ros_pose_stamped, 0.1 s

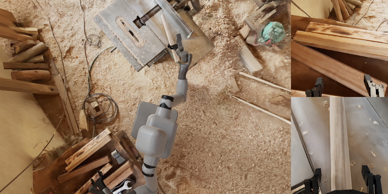R 38 -766 51, 39 -60 -70, -84 -54 -1, 72. L 363 438 185, 76 -32 -57, -37 -93 2, 72. Camera 131 -154 1514, 1 -6 -100, -97 -26 0
right_pose: {position: {x: 0.0376, y: -0.7660, z: 0.0515}, orientation: {x: 0.806, y: -0.445, z: 0.343, w: 0.186}}
right_gripper: {position: 0.0724}
left_pose: {position: {x: 0.3627, y: 0.4375, z: 0.1846}, orientation: {x: 0.870, y: -0.163, z: 0.456, w: 0.097}}
left_gripper: {position: 0.0724}

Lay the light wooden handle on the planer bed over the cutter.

right_pose: {position: {x: 0.0377, y: -0.7657, z: 0.0490}, orientation: {x: 0.807, y: -0.444, z: 0.342, w: 0.186}}
